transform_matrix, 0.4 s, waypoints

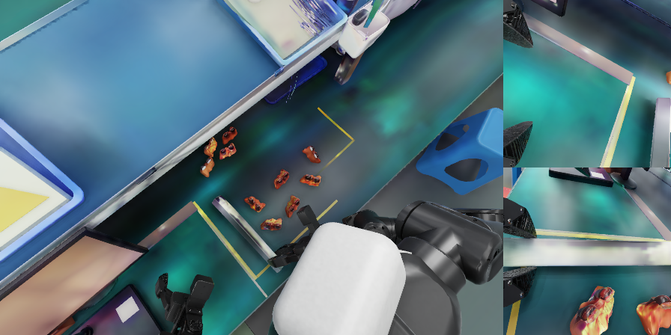R 144 4 37, 32 67 -67, 5 -72 -69, 38. L 294 261 92, 56 -12 -82, -75 -48 -44, 92. Camera 214 40 1007, 22 -19 -96, -65 -76 0
right matrix: 0.946 0.047 0.321 0.144 -0.190 -0.722 0.665 0.004 0.264 -0.690 -0.674 0.037; gripper: 0.038
left matrix: 0.342 -0.755 0.560 0.294 -0.867 -0.483 -0.120 0.261 0.361 -0.444 -0.820 0.092; gripper: 0.092

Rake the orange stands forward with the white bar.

right matrix: 0.942 0.050 0.331 0.150 -0.194 -0.724 0.662 -0.021 0.273 -0.688 -0.673 0.027; gripper: 0.033
left matrix: 0.344 -0.754 0.559 0.293 -0.867 -0.484 -0.120 0.262 0.361 -0.444 -0.820 0.092
